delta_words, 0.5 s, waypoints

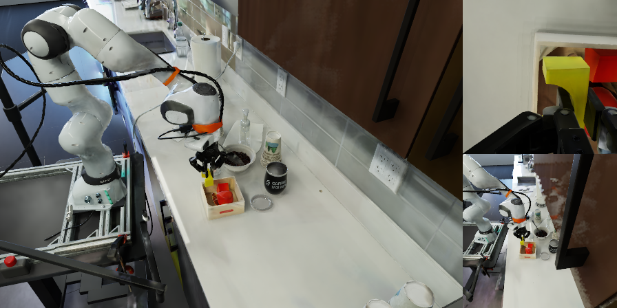R -76 800 880, 0 100 1, 96 0 29, 14. Camera 925, 0 63 78, 100 0 0

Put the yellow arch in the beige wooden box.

R right 10 down 3 near 11 tipnear 1 cw 2 close 14
